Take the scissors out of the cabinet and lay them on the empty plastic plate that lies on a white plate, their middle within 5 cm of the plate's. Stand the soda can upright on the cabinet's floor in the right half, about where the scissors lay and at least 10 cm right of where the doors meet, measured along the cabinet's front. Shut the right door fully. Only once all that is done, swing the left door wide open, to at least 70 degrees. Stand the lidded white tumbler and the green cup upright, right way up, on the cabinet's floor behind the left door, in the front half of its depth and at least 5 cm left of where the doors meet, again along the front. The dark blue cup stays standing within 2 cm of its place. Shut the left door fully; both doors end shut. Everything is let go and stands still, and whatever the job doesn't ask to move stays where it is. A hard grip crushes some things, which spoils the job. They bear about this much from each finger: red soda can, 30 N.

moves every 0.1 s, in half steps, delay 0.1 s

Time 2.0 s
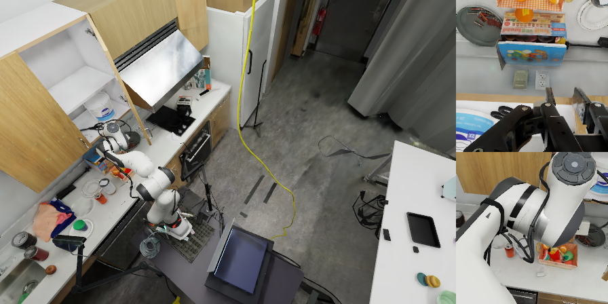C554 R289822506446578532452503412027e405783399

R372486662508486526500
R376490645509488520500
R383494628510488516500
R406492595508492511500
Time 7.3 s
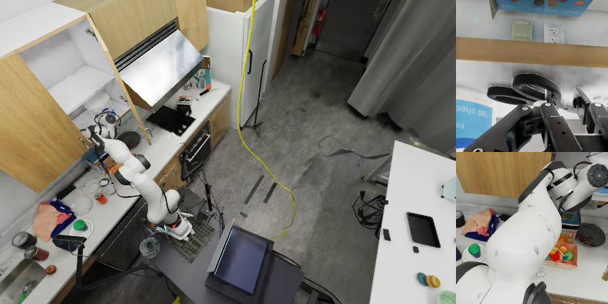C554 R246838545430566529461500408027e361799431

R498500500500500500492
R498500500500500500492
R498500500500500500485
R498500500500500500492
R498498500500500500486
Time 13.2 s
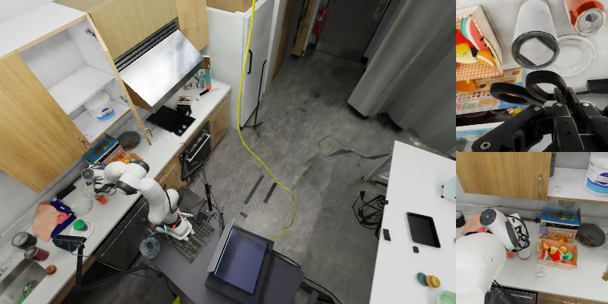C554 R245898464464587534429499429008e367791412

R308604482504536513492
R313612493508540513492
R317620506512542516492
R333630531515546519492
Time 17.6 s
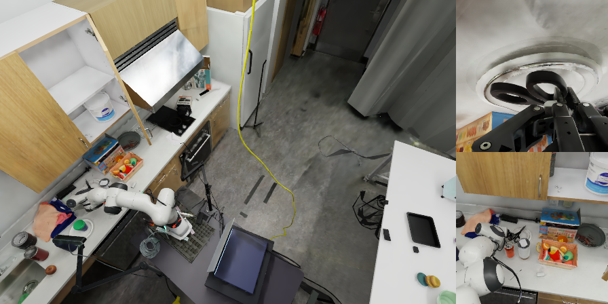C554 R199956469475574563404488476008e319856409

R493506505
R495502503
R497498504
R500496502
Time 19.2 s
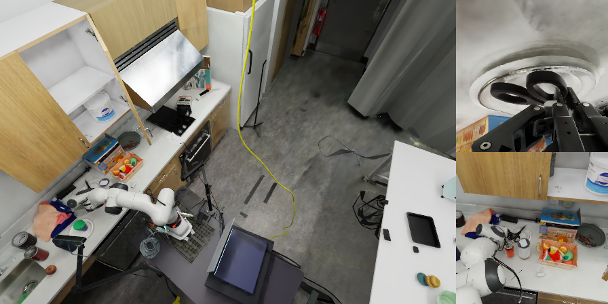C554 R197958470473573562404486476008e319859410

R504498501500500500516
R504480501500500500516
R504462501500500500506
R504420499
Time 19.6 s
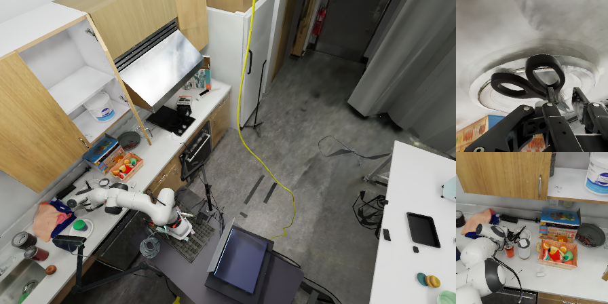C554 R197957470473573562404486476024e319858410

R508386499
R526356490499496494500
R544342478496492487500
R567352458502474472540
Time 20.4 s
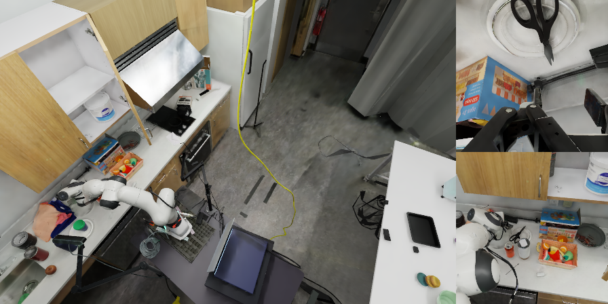C554 R202922464471575560412503453057e327828407

R587462433542414428524
R582464438544414428511
R578462441544414428500
R575458445546414428500
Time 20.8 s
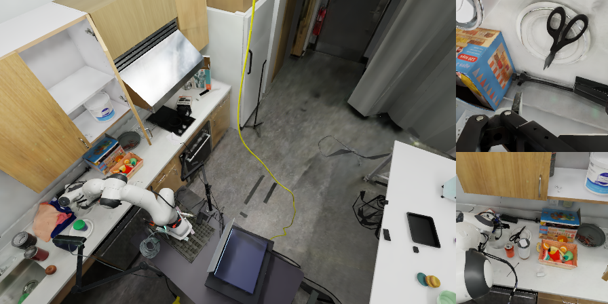C554 R211917454470573561448541425087e334815403

R573456447548416428500
R572462450549416429500
R572470452551418429500
R571484458555418430500
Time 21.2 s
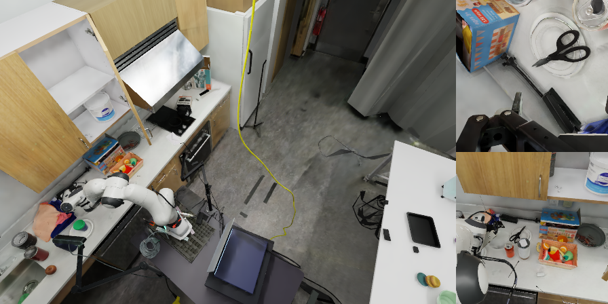C554 R219913445467570563503568427087e341807401

R570494464559420432500
R567510470563422433500
R564520476567424433500
R561536483571428434500
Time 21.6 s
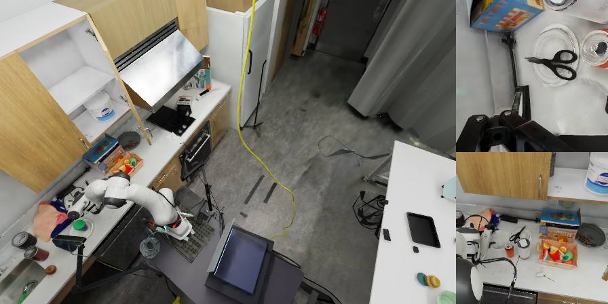C554 R228914438462563568553575460087e345803398

R556548488575430437500
R553566496580436440500
R548582501586438440500
R541598508588444443500
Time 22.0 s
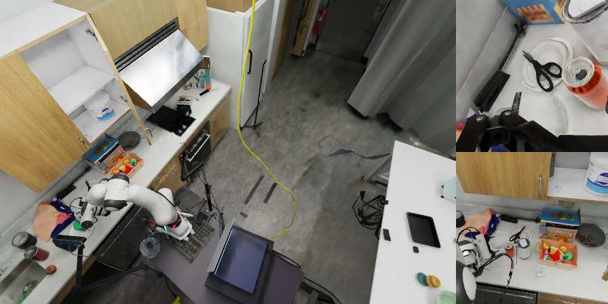C554 R237922436455550574581557511087e345803394

R535610509589448445500
R523600510580458452500
R515586508571464460500
R503558507555474472500
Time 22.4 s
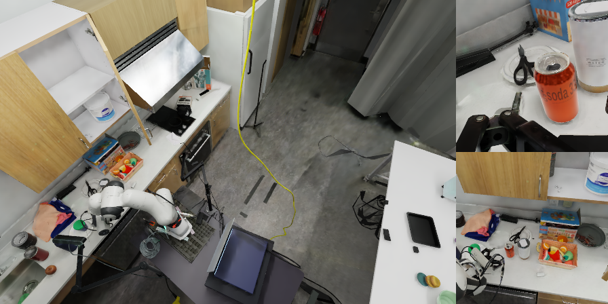C554 R245938436447533578585521548087e337812387

R493534507542480480500
R483510507526488490500
R477496507517492497500
R474490508510494500500
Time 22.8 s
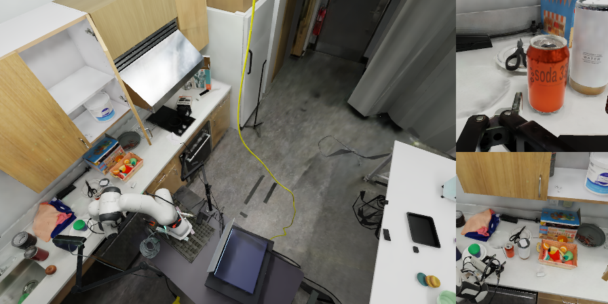C554 R248945436444525579582502557087e332820383

R477490507510494502500
R479492507508494501500
R481494505508496501500
R485496504506496501500
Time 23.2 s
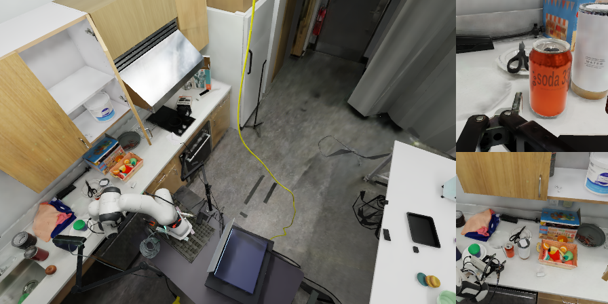C554 R247944437443523579581501558087e332820382

R488500500
R494504499
R498504500
hold
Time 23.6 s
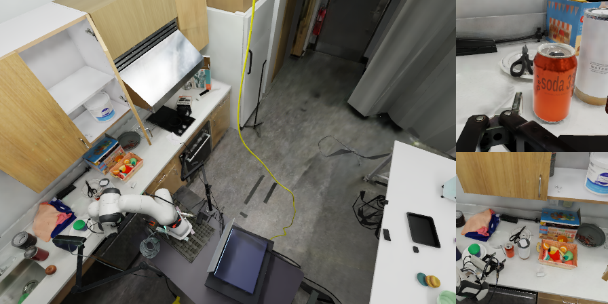C554 R245944437442521578580500560087e332821381

hold
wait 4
R492502513
R484506524
R471514542
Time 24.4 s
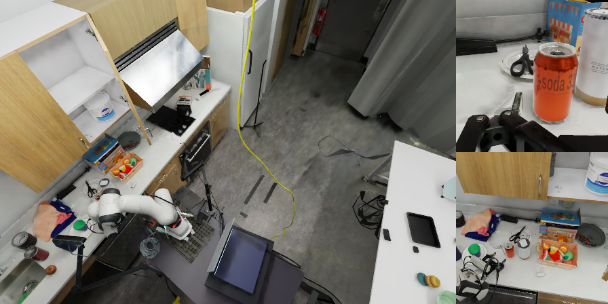C554 R245944437441521578580499560087e331822381

R461524557
R458532562
R458536564
R461536557
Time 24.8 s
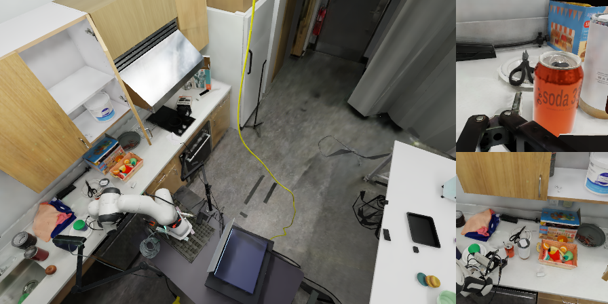C554 R240944444441519578580499560087e330824384

R462534551
R463530545
R465528543
R470524534
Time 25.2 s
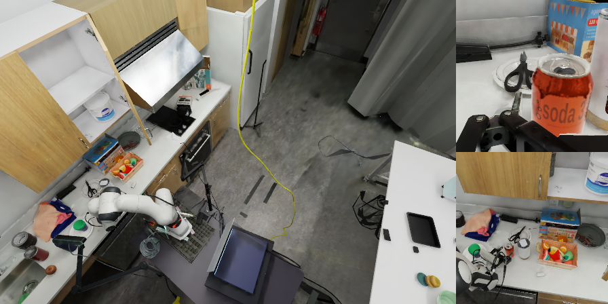C554 R235946451441519579580500560087e327828387

R477522529
R485520518
R490518511
R495516505
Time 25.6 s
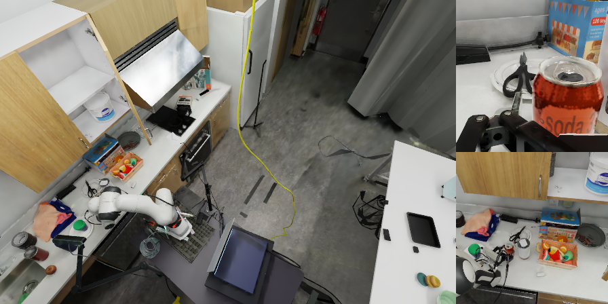C554 R232948455441519579580500560087e325831389

R497514504
R497512504
R497512504
R499510506
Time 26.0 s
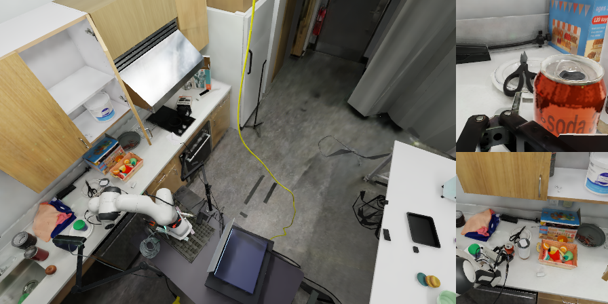C554 R232948455441520578580501560087e325831389

R499508506
R499506504
hold
R499502496
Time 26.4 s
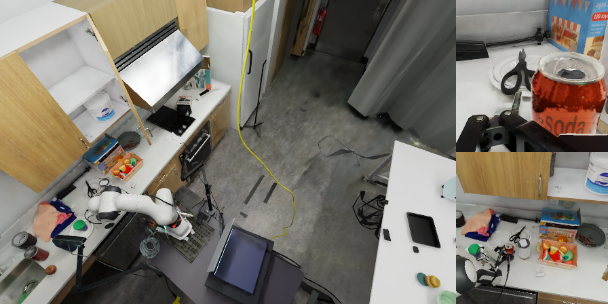C554 R231949456442521578580500560087e325832390

R501500496
hold
hold
hold
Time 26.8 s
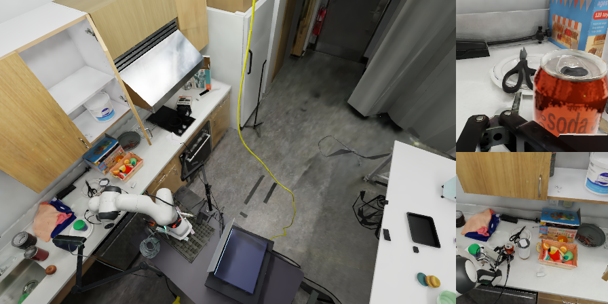C554 R231950456442522578580500560087e325832390

hold
R502498500502500500478
R500496500500500500478
R500496500500500500479
R500496500500500500495
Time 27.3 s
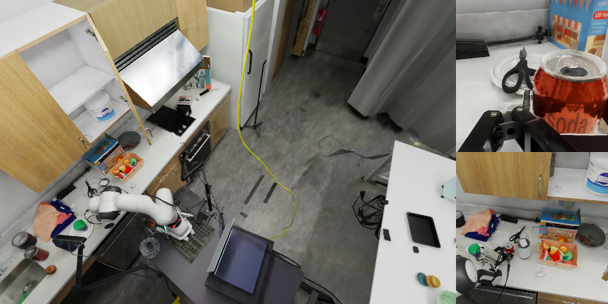C554 R231950456442522578580500560066e325832390

R502496500
R502496500
R502496500
R502496498
R503484496
R505472493
R510446487
R517424480
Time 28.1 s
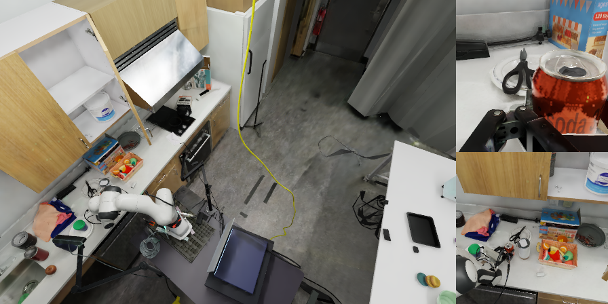C554 R231949456442521578580500560066e325831391

R523422479
R528428478
R529450482
R527470484
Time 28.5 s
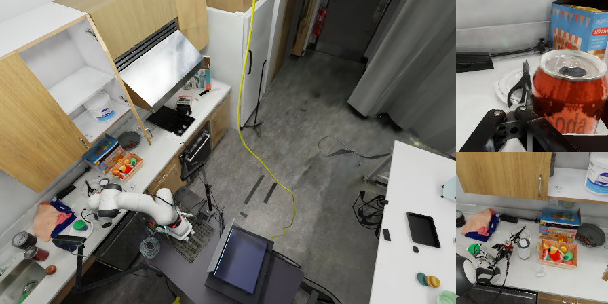C554 R230940454441521578580500560066e328825391

R522486487
R520494489
R516494490
R514492490
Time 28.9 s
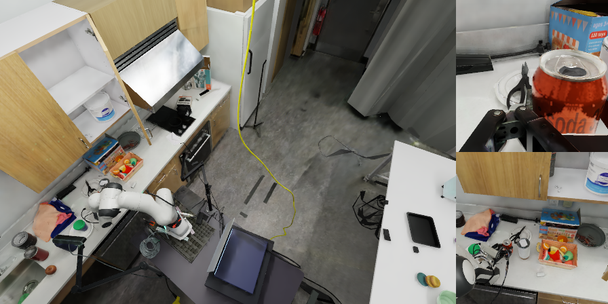C554 R232938454441522578580500560066e329822391

R511490492
R511490496
R508490501
R505494505
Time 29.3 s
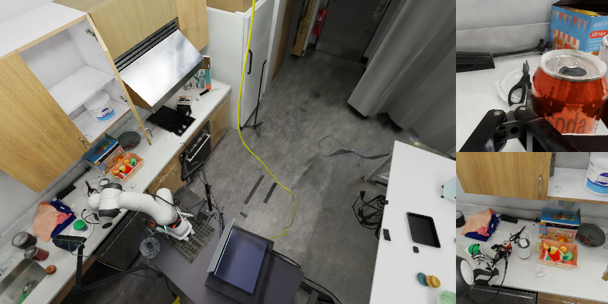C554 R233937452441522578580499561066e330821390

R503498505
R501502504
R502504502
R500504500
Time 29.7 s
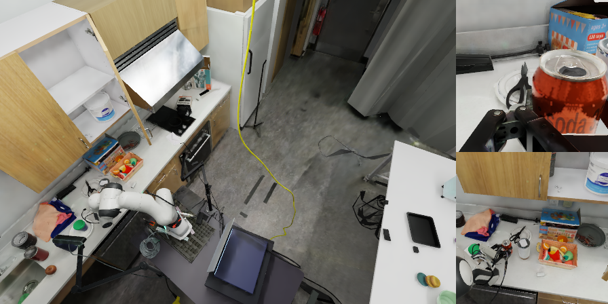C554 R234936453441522578580499560066e331820390

R500504500
R498504500
R498504500
R498504500
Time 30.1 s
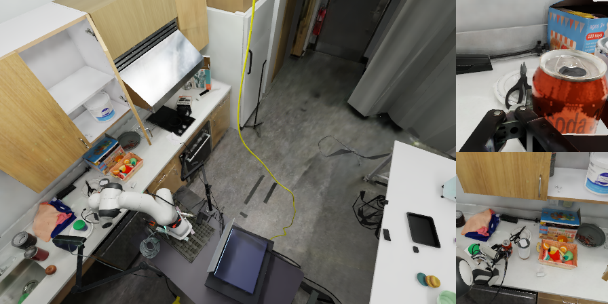C554 R234936453442522578580500560066e331820390

R498504500
R498504500
R500486498
R505468497
R511426492
R518388489
R534346491500502498500
R547318495
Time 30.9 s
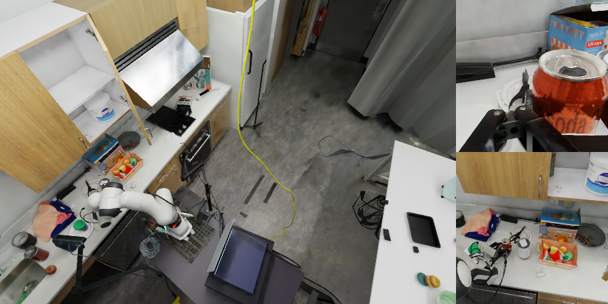C554 R233929452441520578580501560066e335815390

R565316526501508496500
R579326555499512494500
R588360597497516493500
R588390623497520493500
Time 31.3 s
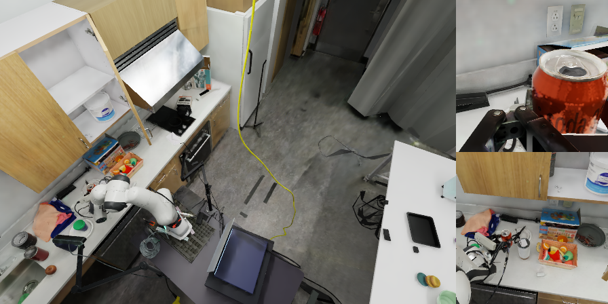C554 R239903456445519581583502556066e349800394

R587416645497522493500
R583430657499524494500
R577432656499524494500
R571428655499522494500
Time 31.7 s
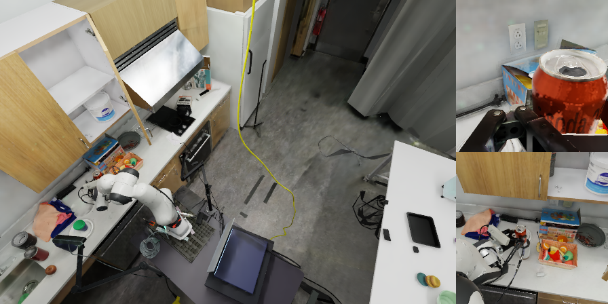C554 R252890478456520588590502544066e360792401

R566414648499518494500
R561400643499514494500
R552378636499508496500
R547362629
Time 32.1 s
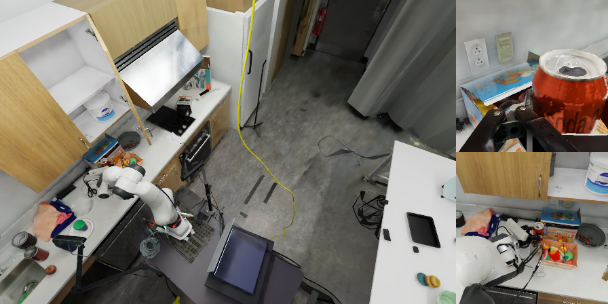C554 R264881500467521592594501533066e367789406

R539344615501494496500
R534332604503488496500
R527318589505480497500
R524310581507476495500
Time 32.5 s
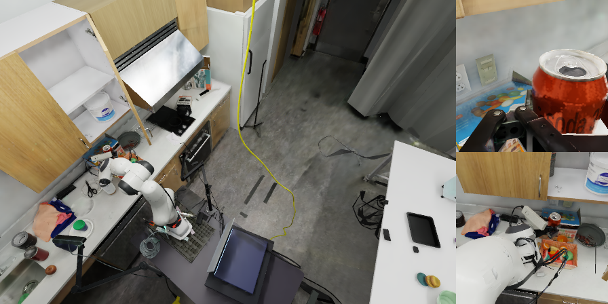C554 R271862518468524592595503532066e377786410

R520304570509472495500
R518302566511472496500
R506308568511470496500
R495318572511468494500
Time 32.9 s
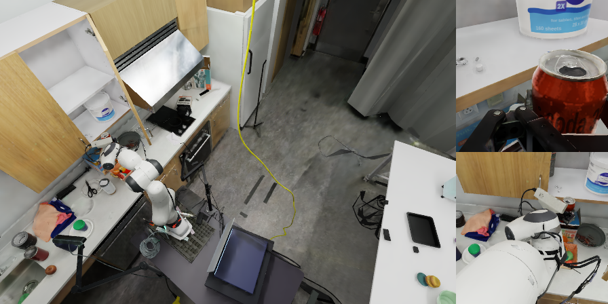C554 R274836528458524587591505542066e388784412

R465356580511470494500
R440392586511472494500
R407442591509476491500
R380482595510478489500
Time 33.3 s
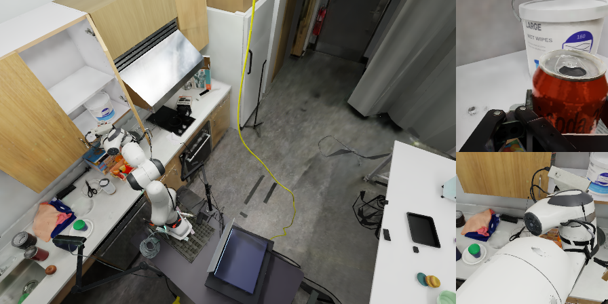C554 R274814536445522581583506555066e387785415

R366512597508480489500
R362528594507480491500
R375534590507480493500
R388532582507482495500
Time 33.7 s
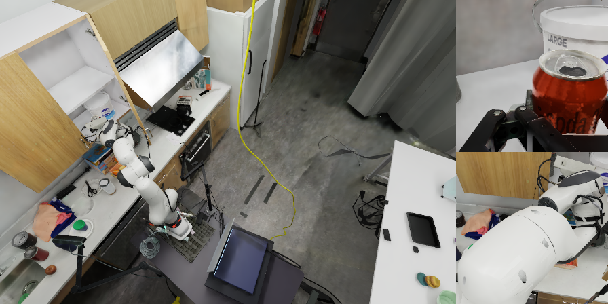C554 R258814546438522576578503563066e369793424

R421532567505486497500
R444532548507488497500
R465532531507492497500
R484526524506494499500
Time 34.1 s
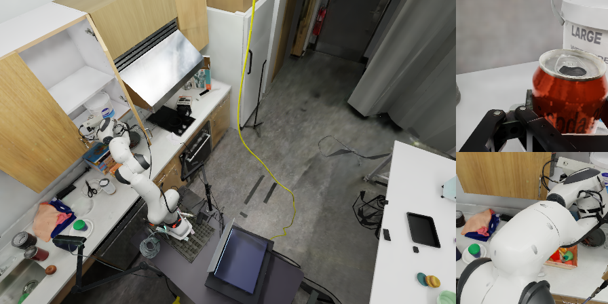C554 R247820553434523572574503567066e359803435

R502512525507496497500
R511508520507498495500
R514510516505500493500
R510510514507500493500
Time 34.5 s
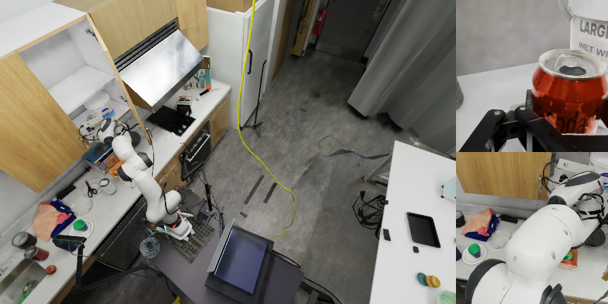C554 R244821554433521571573504568067e361805440

R510510514507500493511
R510510514505500493511
R517508507503500494511
R520500499
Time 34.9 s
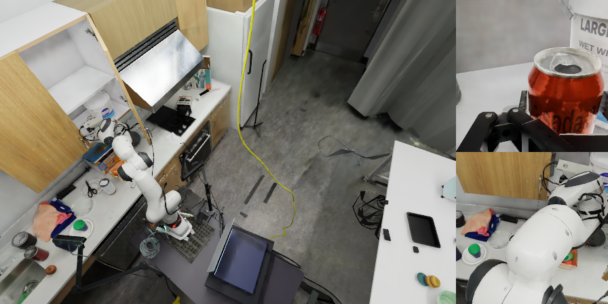C554 R245822554433521571573502568077e362804440

R532492477
R545482456
R565470433
R582462416
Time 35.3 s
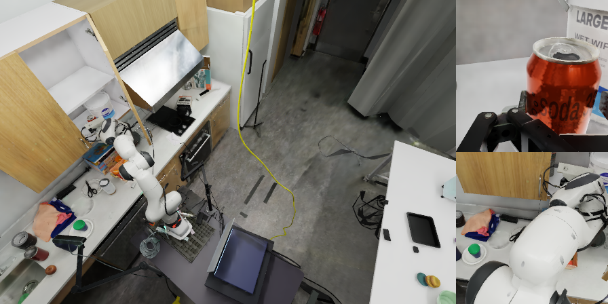C554 R248824553433522571572499569078e365802439

R585462410
R585468410
R570478428
R557486446
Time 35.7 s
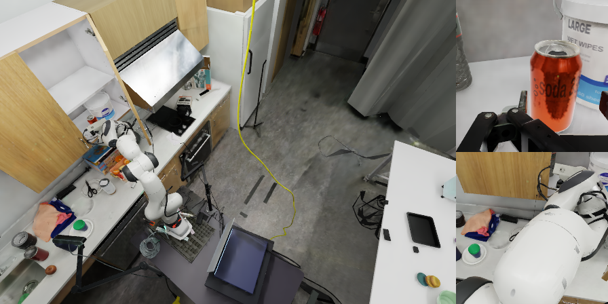C554 R257819543432522570572500570078e375793432

R537494467
R525496484
R515496494
R510494498
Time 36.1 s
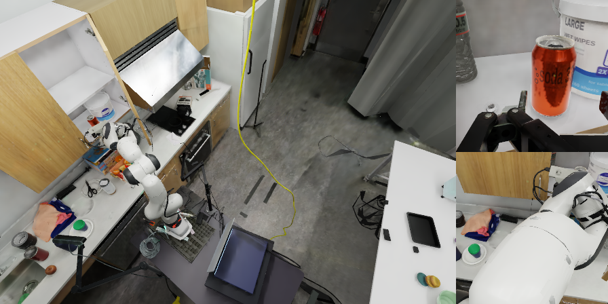C554 R262818538433523570572499569078e379789426

R510492498
R510490498
R510490498
R509490495
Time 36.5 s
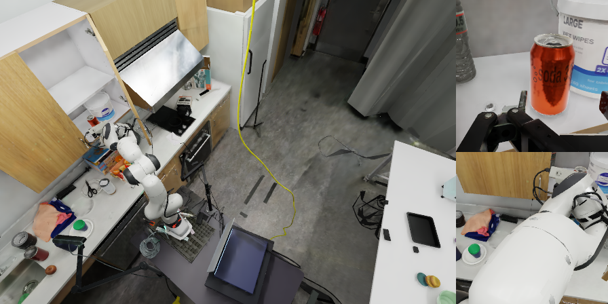C554 R262818538433522571573500569078e380789425

R507492497
R503496496
hold
hold
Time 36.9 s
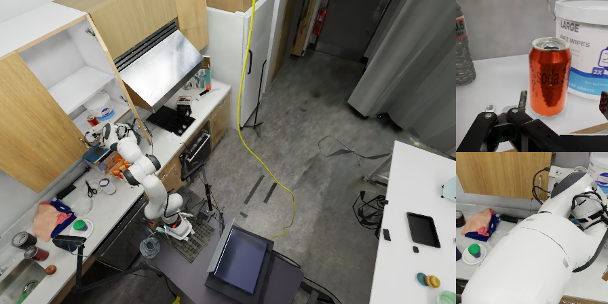C554 R263817537433521571573500568078e381788424

R497504504
R497502504
R497502504
R498502502
R498502502
R498502502
R498502502
R505498493493504507468
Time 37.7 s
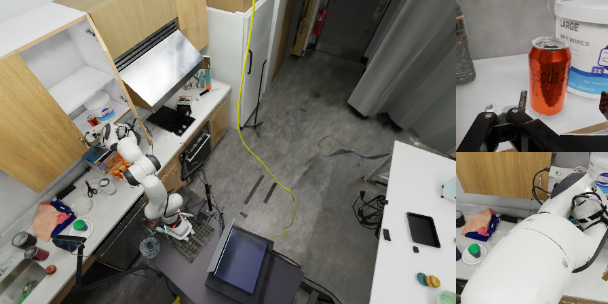C554 R263817537433521571573500568078e381788424

R513496482486508514468
R532490460471518530468
R552482441459528542484
R578472415444540558500
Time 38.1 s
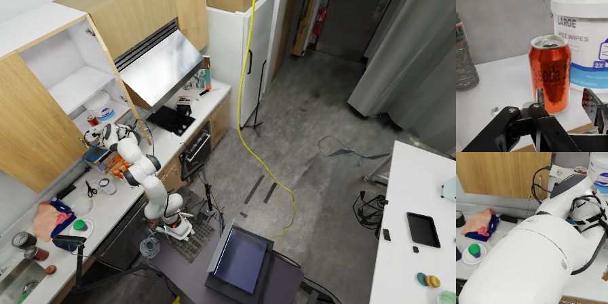C554 R264817535434522572575513565045e382787421

R599466394437548569500
R616464380433552577500
R627466372433556581500
R635468373432560587500
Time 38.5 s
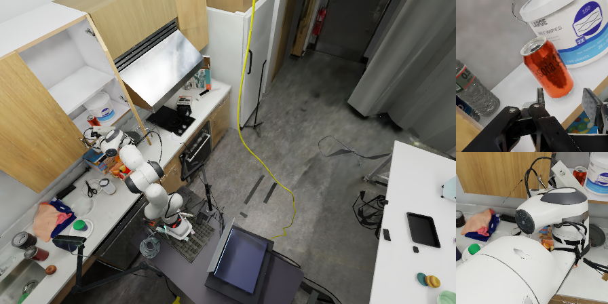C554 R272812523442525577573558537045e390783406

R637470373431560591500
R654474384431556595500
R668476394430552596500
R692478421431540593500
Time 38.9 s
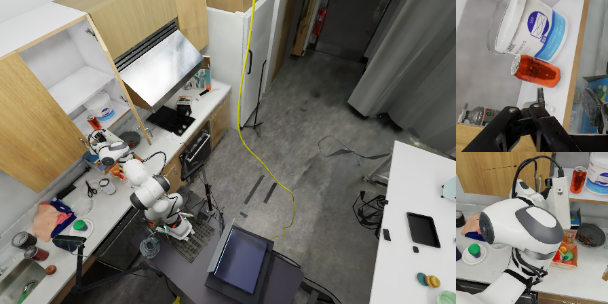C554 R289808507454529584543590492045e405784384

R707482441432530587500
R713488460433518579500
R709494472434508571500
R700496476436502563500
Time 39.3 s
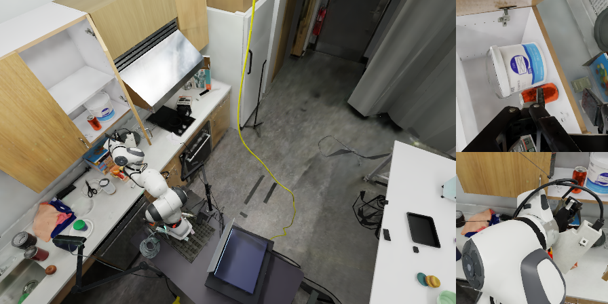C554 R320804502456537582498590457045e429793372

R692496477436500561500
R686492474439500557500
R684490474439500555500
R664486485442500550500
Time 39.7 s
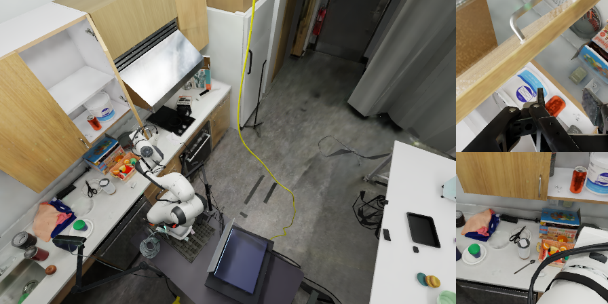C554 R351805502450549571470567433045e454810371

R648478501444502546500
R599474540449502541500
R557474574454502535500
R505476610459502530500
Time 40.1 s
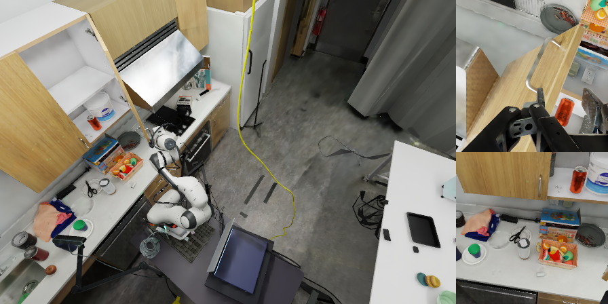C554 R376805503443555560453538420045e463822370

R466478638462502524500
R442480655465504519500
R433478660468506513500
R427474630474506510500
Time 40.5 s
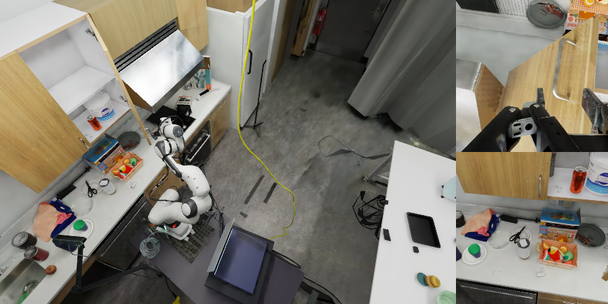C554 R376806517437558551448516416045e463815383

R424472598483506507500
R426470549489504506500
R429472515495502505500
R425474490
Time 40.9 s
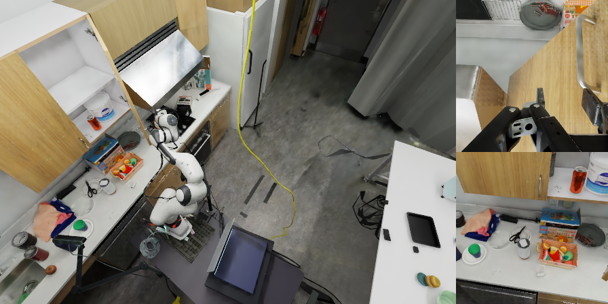C554 R366806529437563546446507416045e456805397

R417476475499500506500
R392480463497498504500
R371486456495498503500
R345488456494496501500
